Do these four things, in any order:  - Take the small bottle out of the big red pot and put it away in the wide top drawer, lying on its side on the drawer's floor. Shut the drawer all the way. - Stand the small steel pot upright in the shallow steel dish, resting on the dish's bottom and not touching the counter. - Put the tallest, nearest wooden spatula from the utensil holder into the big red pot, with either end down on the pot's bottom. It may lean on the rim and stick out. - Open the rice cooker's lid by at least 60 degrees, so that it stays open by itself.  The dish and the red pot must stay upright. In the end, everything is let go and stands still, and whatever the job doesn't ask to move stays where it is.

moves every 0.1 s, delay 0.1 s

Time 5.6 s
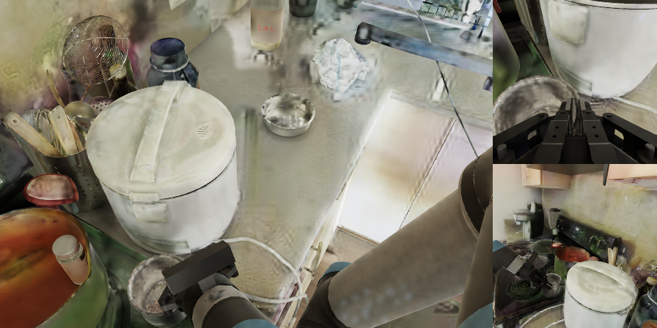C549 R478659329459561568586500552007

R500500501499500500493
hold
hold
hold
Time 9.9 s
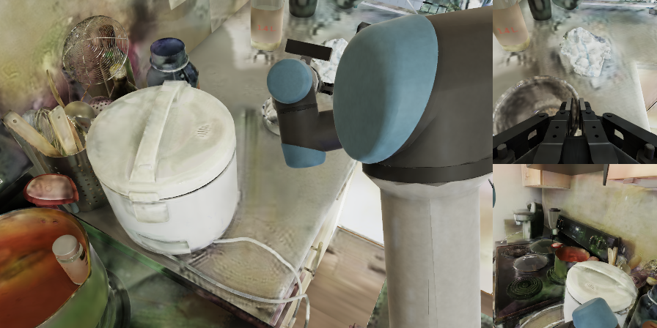C549 R542657446528562574594500465007

R501523502
R500515500
R500513500
R500507500500500500527
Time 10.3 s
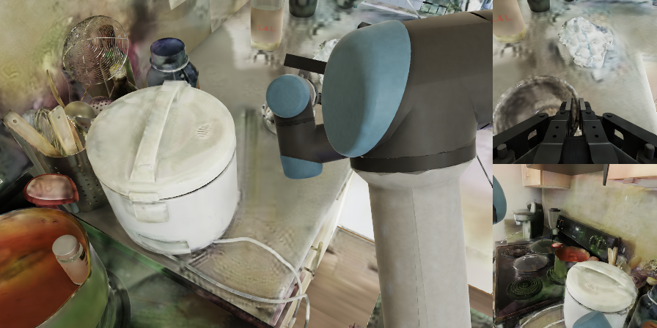C549 R542665447528562574594500465007

R500504500500500500527
R500501500500500500527
R500501500500500500515
hold
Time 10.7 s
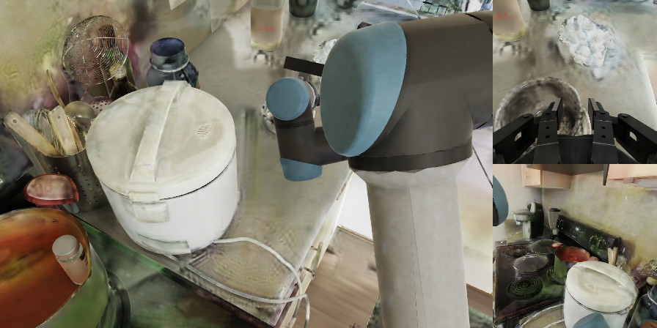C549 R542666447528562574594500465033

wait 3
R499494497
R498488494
R497477486
R496470480500498500500
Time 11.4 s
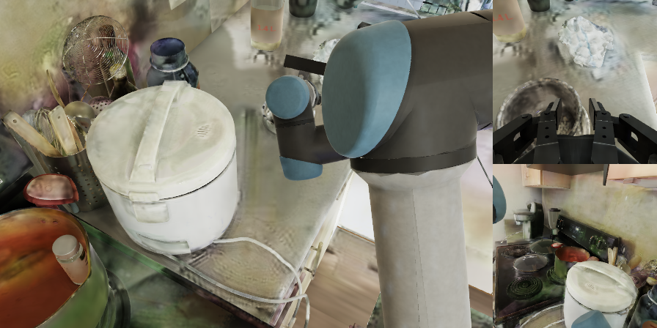C549 R542664446528562574594500465034

R503474474501494500500
R509484473502490501500
R521500471503484502500
R528508470504480503500
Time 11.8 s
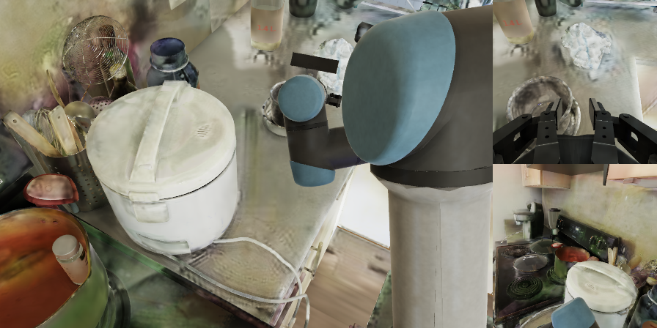C549 R544657437521561577596501473034

R536518469504477504500
R538521468503477505500
R541525468502477507500
R541527467501478509500
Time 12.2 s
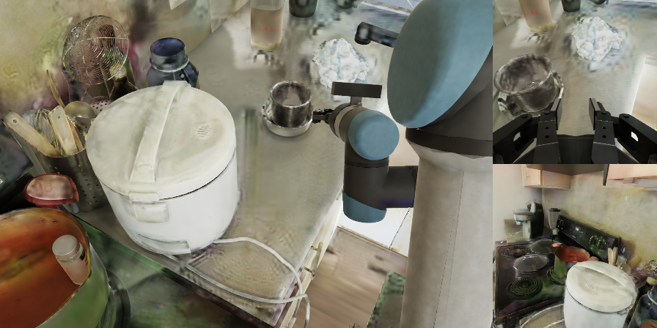C549 R556663426495558581600508501034

R542530466499481515500
R542531465497485520500
R540533465492491528500
R537534465487495532500
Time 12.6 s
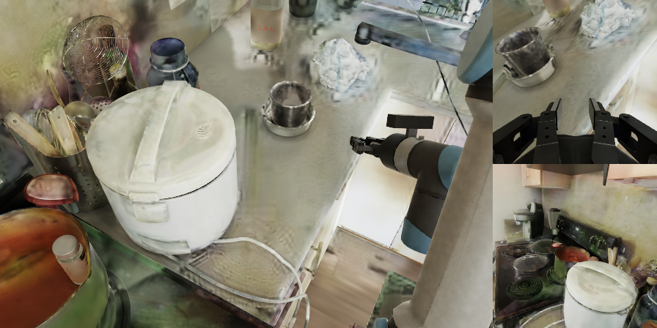C549 R572674414465555576593528523034

R528532470482498533500
R521530475480499532500
R510528482477499530500
R505527485475498529500
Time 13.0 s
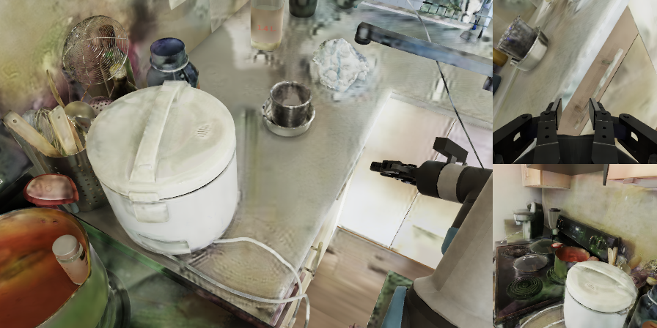C549 R582686404441552562573567514034

R496528491474497525500
R491529494473497522500
R484531500477497516500
R479532503481498512500
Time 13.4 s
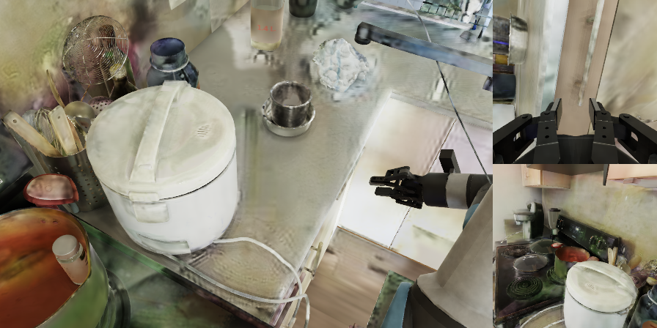C549 R580697401423548542548587489034

R480526505489499506500
R485519504494499503500
R493508502
R496504501
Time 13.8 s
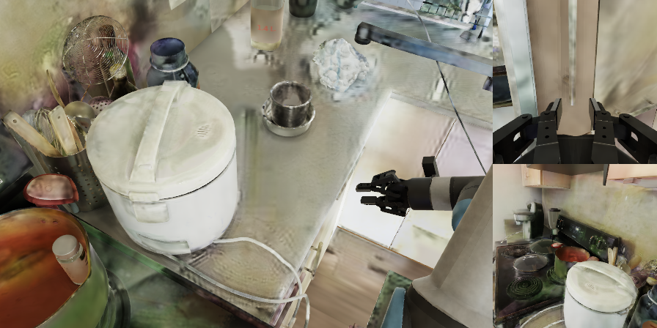C549 R574706402419547534542588477034

hold
hold
hold
hold
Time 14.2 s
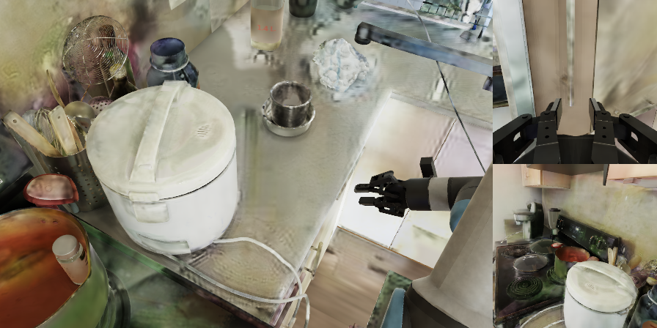C549 R574706402419547534542588477034

R493503503
R487508506
R480513509
R477515510
R478513509
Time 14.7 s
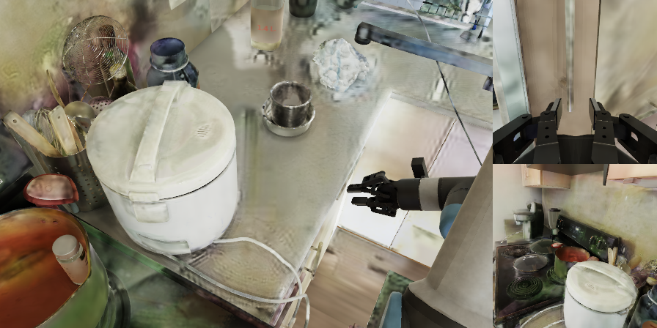C549 R569709404419547534542588477034

R481511508
R486508506
R489507505
R494504503
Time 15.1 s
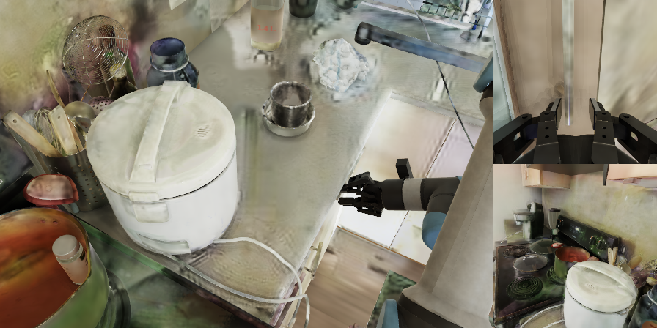C549 R562713407419547534542588477034

R498502501
R503501498
R507502495
R514502492
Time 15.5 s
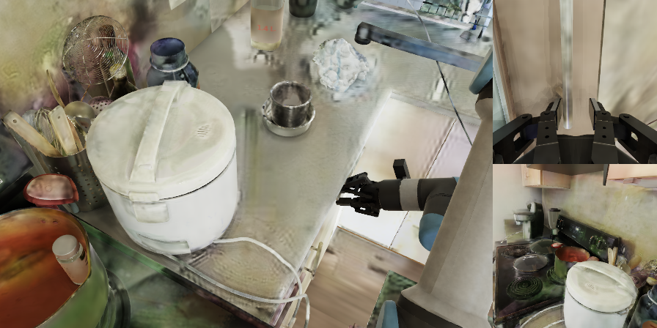C549 R562714407419547534542588477034

R519501489500501499500
R529501483498501496500
R537501479496501493500
R543501475496500492500
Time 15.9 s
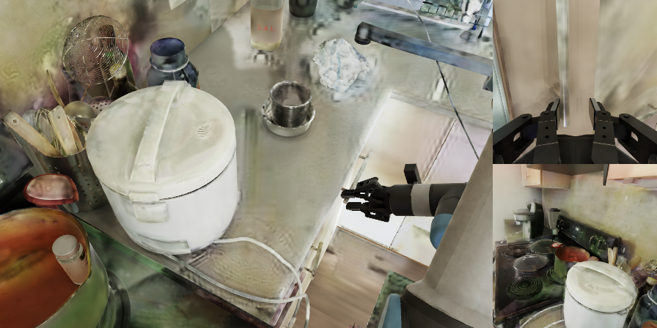C549 R569714403420549534543587476034

R545501474496500492500
R544501474498500495500
R543501474498500497500
R535501480
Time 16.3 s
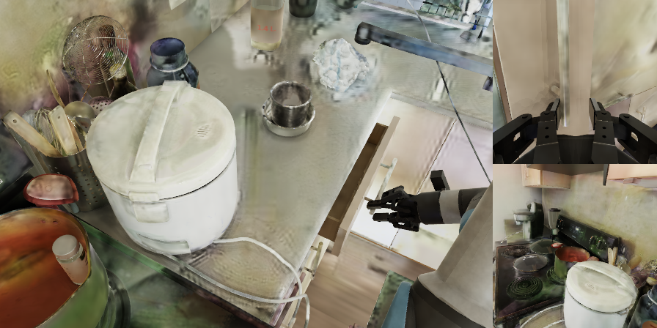C549 R584714394424556532549583473034

R527501484
R517501490
R514500492
R508500495
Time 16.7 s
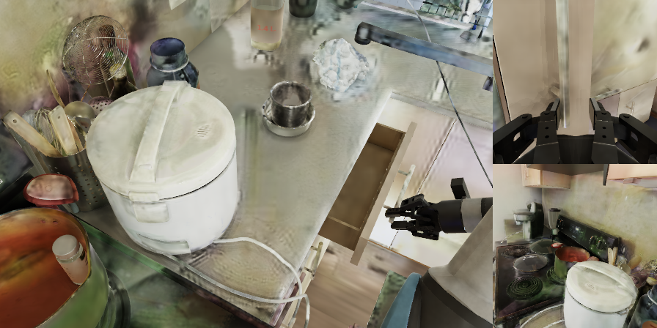C549 R593715389424557532550582472034

R505500497
R502500499
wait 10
R505495498
R508490496
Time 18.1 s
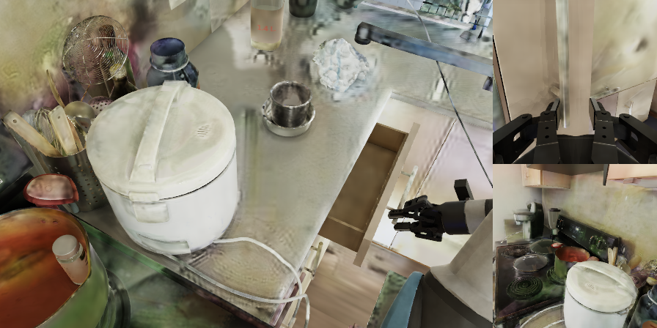C549 R595714388424557532550582472034

R509479493500501496500
R507472490500503494500
R498460487499506489500
R491454486499507486500
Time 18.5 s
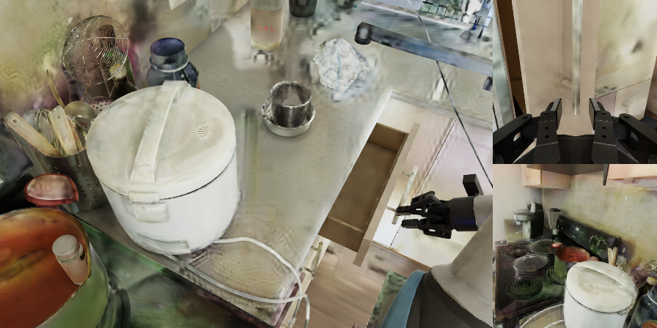C549 R597707386428561533553580471034

R479449484498508482500
R473449484498508481500
R465451482497509481500
R462452481496508481500
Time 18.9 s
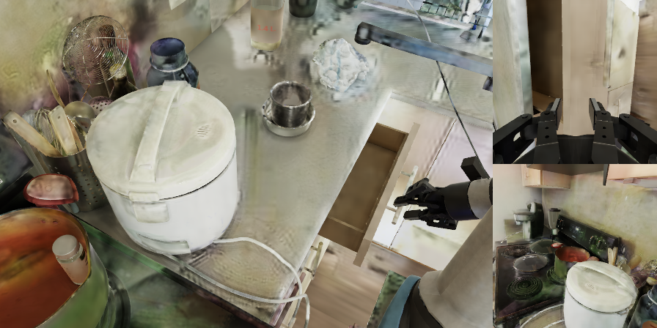C549 R589689380446575538566566463034

R455454478496507482500
R452454477497506483500
R447458475497505485500
R445460473497504485500
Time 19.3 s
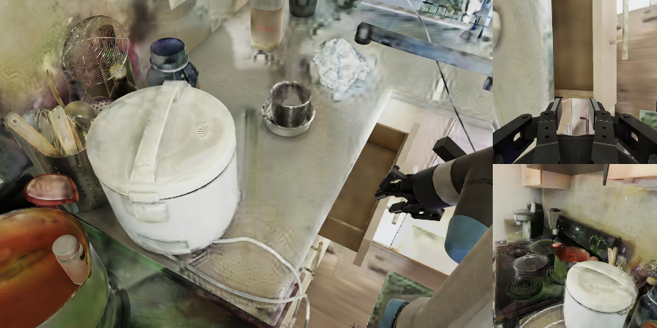C549 R576674373465585539574550456034

R441464471497504486500
R440465471497504487500
R439468471496504489505
R439469471496503490505
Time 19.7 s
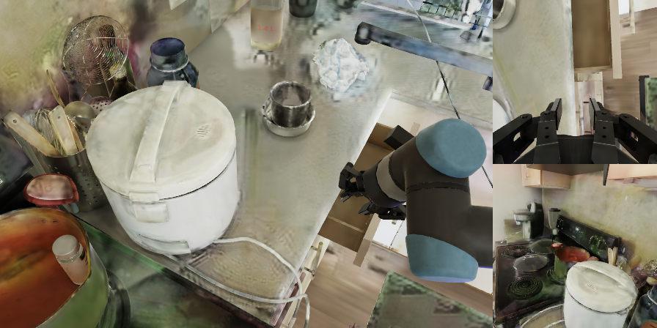C549 R552659362485592536580533449034

R438471471496503491507
R438471470496504492500
R437473470495505493505
R437474470495505494500
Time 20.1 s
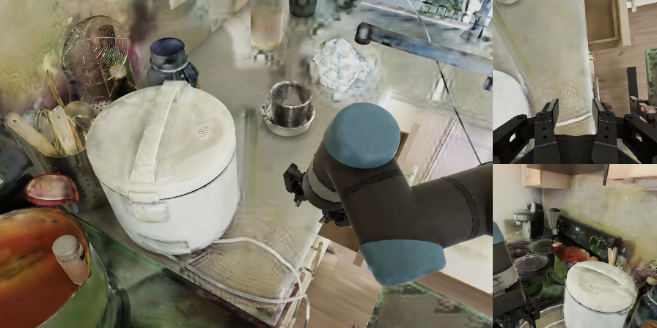C549 R529649350497595531580521444042

R435477472495505495505
R434478472496505495500
R433480474497505495505
R432481476498505495500
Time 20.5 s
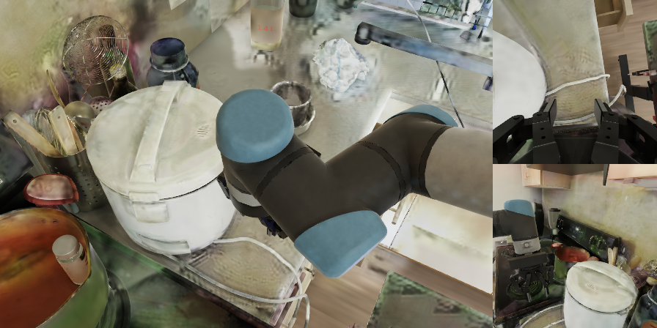C549 R506640339506597525578512438047

R431483478500505496500
R430484480501505495500
R430485482503504494500
R429487485504504493500
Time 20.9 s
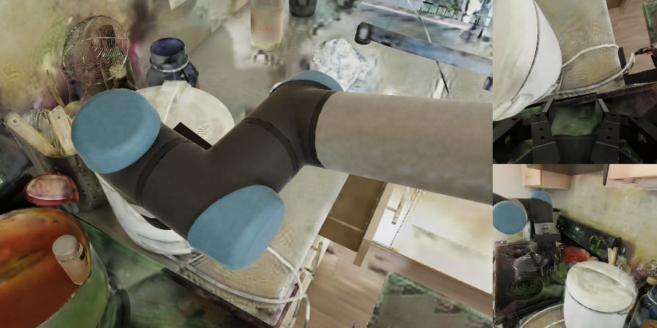C549 R480634331513596525574507433049

R428489487506503493505
R427490489506503492505
R427493491507502490505
R427495493507503489500
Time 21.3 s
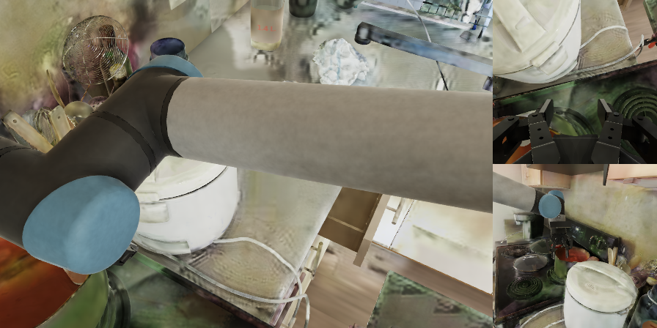C549 R454630325523592530572505431054

R429501495508502489500
R430505497507502489500
R444514500506502490500
R457520503505502491500
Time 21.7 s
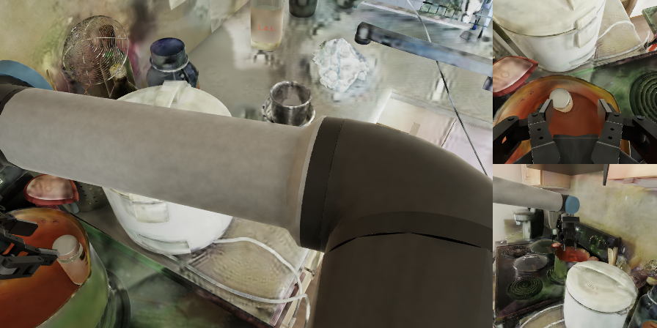C549 R428630323536585538571501429054

R479522505504501494500
R490521505502500497500
R500513503
R500506501
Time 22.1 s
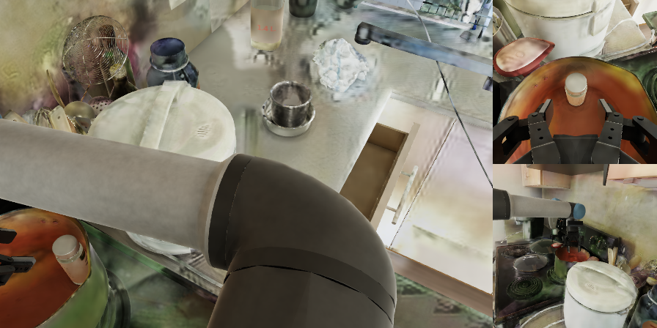C549 R420637324542581541570500428054

R501502501
R501502501
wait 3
R504507503
R507513506
R513522511
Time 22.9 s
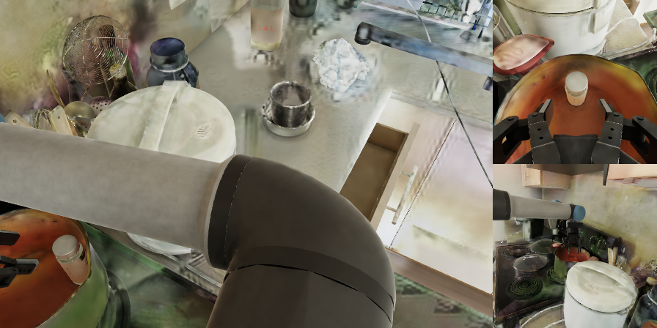C549 R421639325542581541570500428054

R516526514
R518529516
R518528516500499500500
R515523514
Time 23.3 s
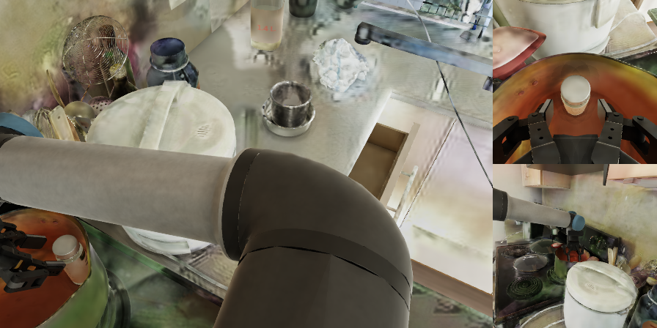C549 R426650330543581541570499428054

R513519512
R508512508
R507508507
R503502504501500501460
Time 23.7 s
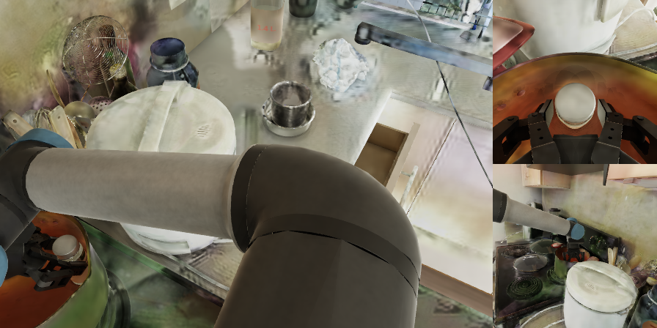C549 R430658334543581541570499429054

R502499502501500501460
R500496501500500501460
R500496500500500501460
R500496500500500500460
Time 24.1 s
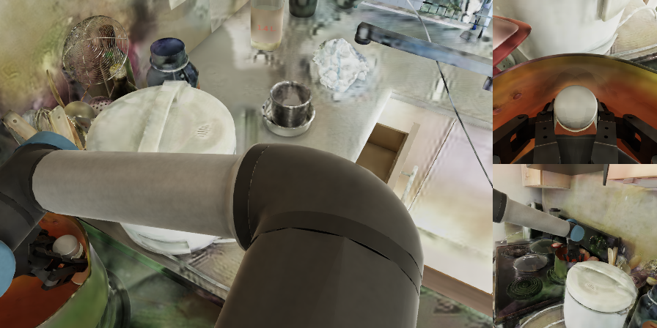C549 R431659334542581541570499429040

R500496500501500500460
R499497500
hold
hold
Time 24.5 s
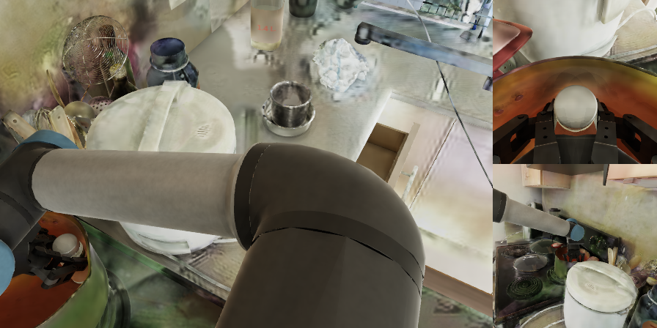C549 R431658335543580541570500429040

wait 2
R500491499
R500484499499501501490
R498469493498504502490
R497459489497506503490
R495446476496513506490
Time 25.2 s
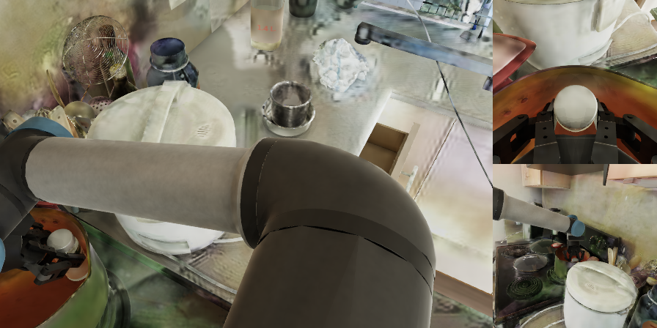C549 R431651333543582539568499427040

R494441467494519509490
R496439456493527514490
R499441452492530516490
R510450456494530516490
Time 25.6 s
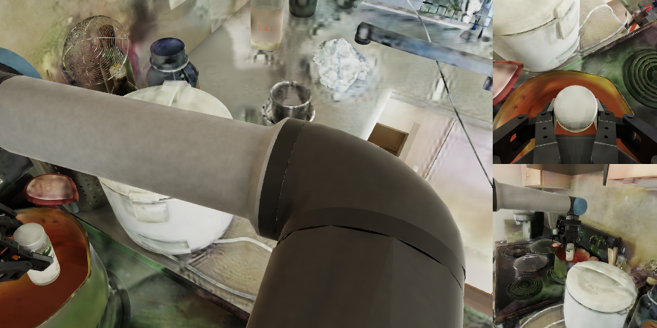C549 R430631320540589522548500412040

R517457463495528514490
R536471481498523510490
R547479493499520508490
R563492510500514504490
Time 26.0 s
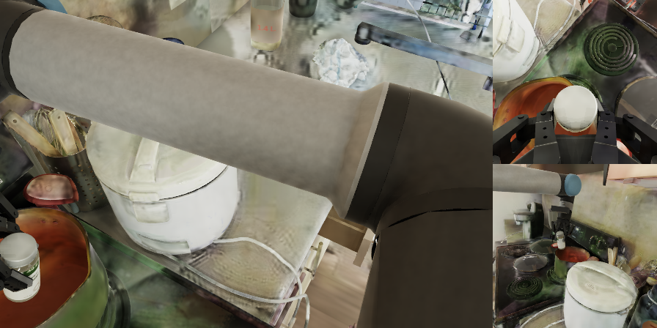C549 R438617308529596505516500401040

R568498518500511502490
R572508526500507499490
R571511528500505498490
R570515531500503497490
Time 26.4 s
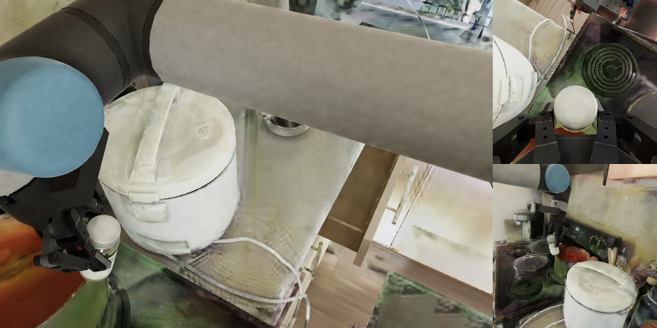C549 R462616315528596501503500400040

R569517532500503497490
R568520533500503498490
R567522532499504499490
R567524532499504499490
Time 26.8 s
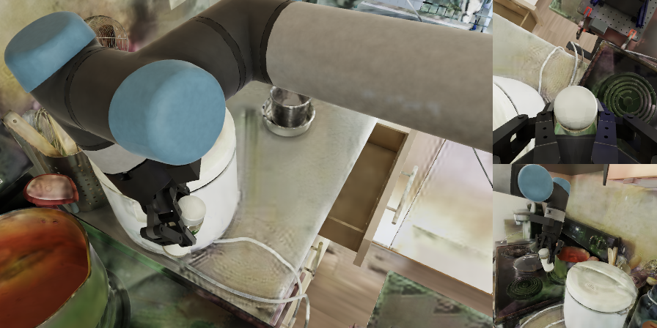C549 R487623327531595500499500400040

R566526532500504500490
R566528532500504500490
R565529532500504501490
R564529533500505501490
